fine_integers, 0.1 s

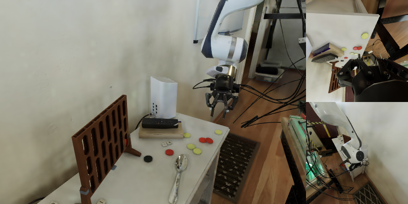R 337 -239 96, 3 66 -75, -99 13 8, 46. Camera 327 560 507, 32 -85 -42, -93 -36 0
33679,-23886,9590,-16548,19471,7152,4557

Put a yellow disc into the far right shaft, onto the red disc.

33965,-25523,6778,-17308,18045,7236,4620
